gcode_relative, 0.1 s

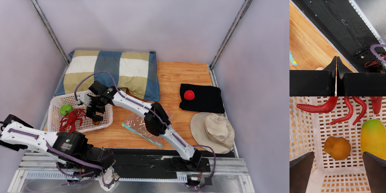R 247 241 101, -16 68 -71, 98 19 -4, 86. L -25 106 201, -10 -38 -92, -72 66 -20, 0. Camera -149 -38 919, 54 -1 -84, 2 -100 2

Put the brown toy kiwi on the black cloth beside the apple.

T1 G91 G1 X0.2 Y-0.5 Z0.3 A0.0 B0.0 C0.0 S85.0
